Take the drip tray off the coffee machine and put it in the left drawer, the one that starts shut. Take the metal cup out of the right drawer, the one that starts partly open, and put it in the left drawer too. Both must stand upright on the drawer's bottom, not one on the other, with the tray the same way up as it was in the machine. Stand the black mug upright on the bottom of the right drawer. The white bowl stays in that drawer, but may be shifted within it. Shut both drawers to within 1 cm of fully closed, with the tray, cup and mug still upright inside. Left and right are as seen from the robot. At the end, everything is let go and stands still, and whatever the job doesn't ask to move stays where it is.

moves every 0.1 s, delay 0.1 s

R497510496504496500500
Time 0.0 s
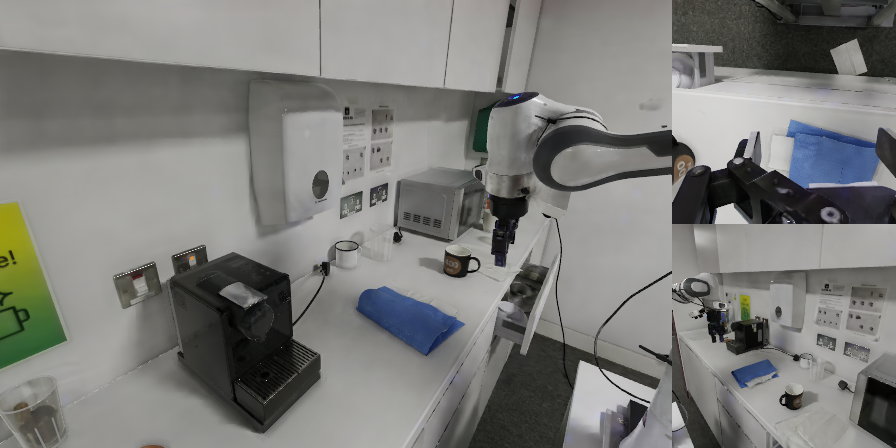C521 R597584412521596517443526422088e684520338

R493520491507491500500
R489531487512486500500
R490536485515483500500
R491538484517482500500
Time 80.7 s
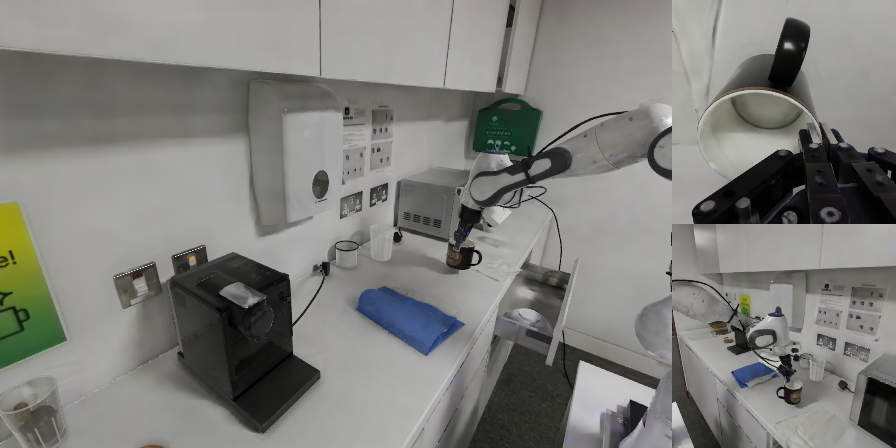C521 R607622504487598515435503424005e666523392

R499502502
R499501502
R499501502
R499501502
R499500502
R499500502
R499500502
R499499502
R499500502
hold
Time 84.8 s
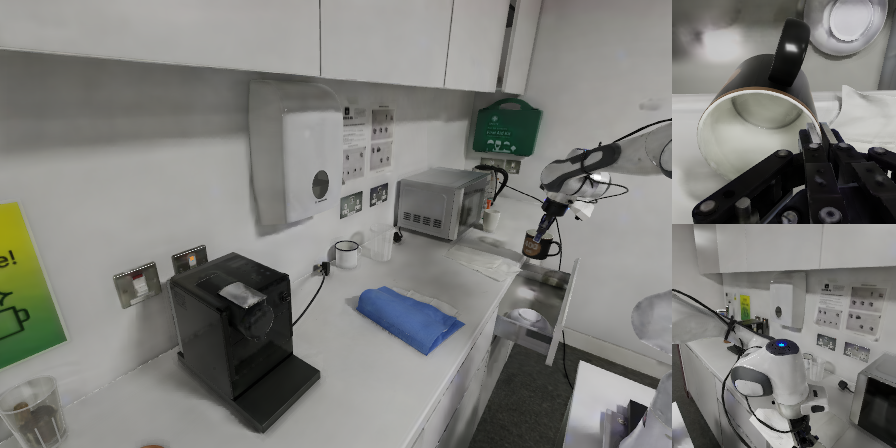C521 R693623525487597518434505425005e687529399

R528514509497498500495
R521522507497499500495
R517528506497499500495
R512535504497499499495
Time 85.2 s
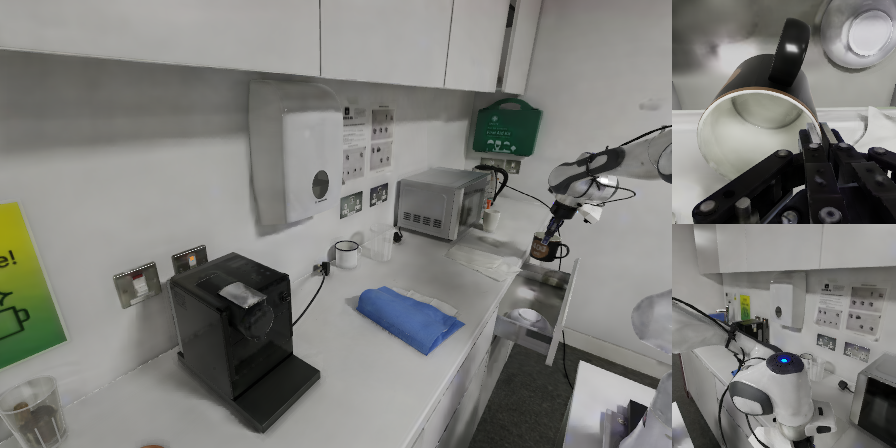C521 R700628527485597517434503425005e691532402

R508540505
R505545505
R502547504
R501549502
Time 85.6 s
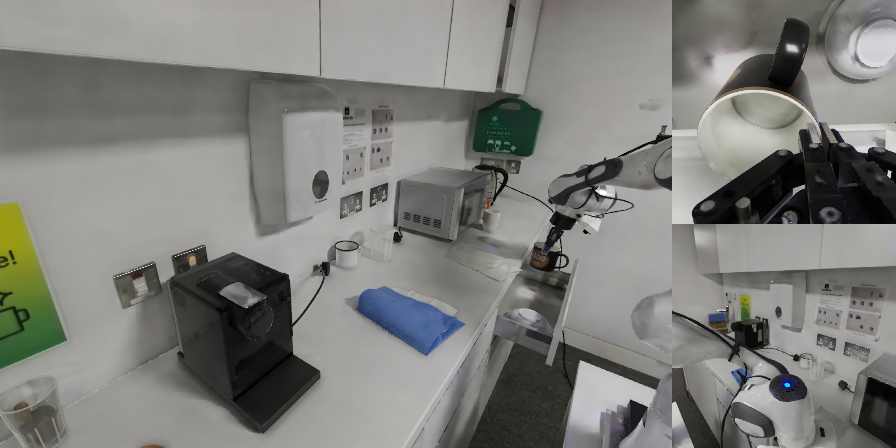C521 R702640528484597516434502425005e694536407

R500550501
R500550500
R501549499
R501549499
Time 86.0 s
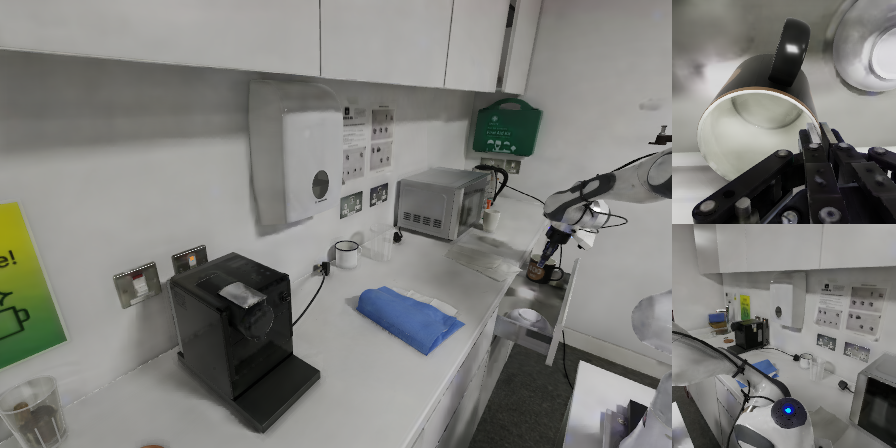C521 R702654528484597516435502424005e697542412

R501549499
R500546499
R500542499
R500535499
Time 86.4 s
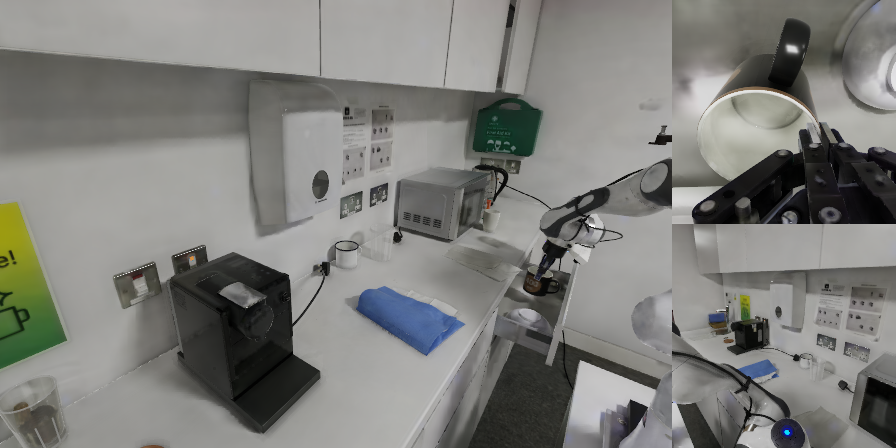C521 R701668528484597516435502424005e699547416

R500523499
R501518500
R501515501
R501514501
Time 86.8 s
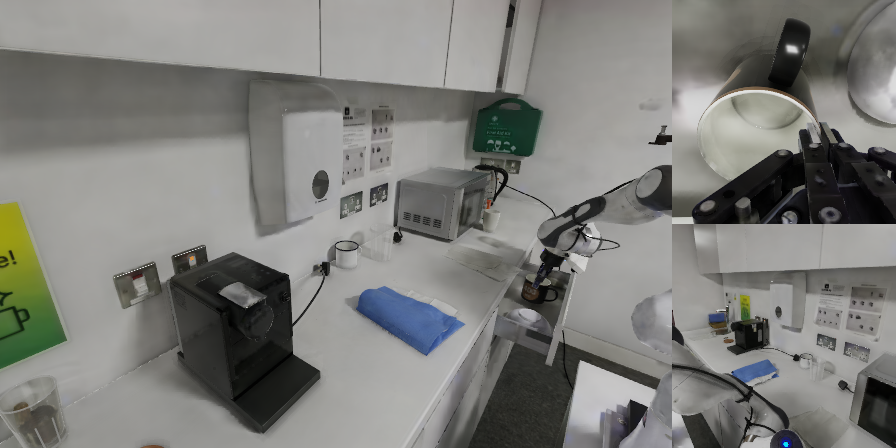C521 R701675528484597516435502424005e700551418

R501514501
R501511501
R501511501
R502511502
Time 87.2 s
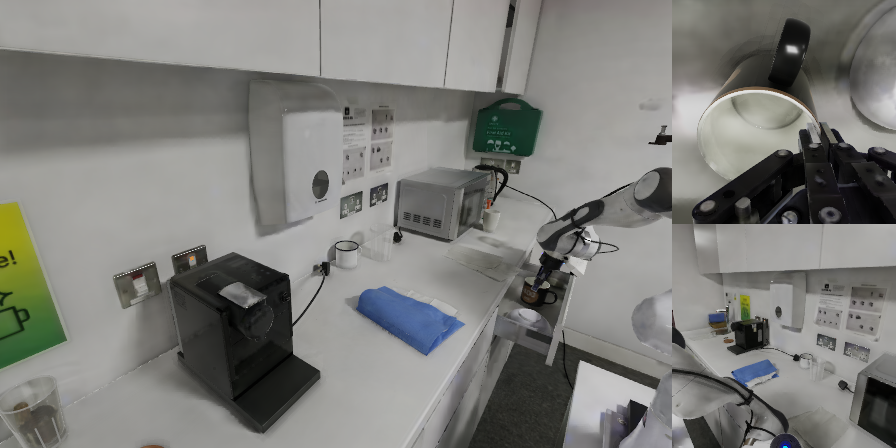C521 R701678528484597516435502424005e700552419

R502512502
R502513502
R501510502
R501507501
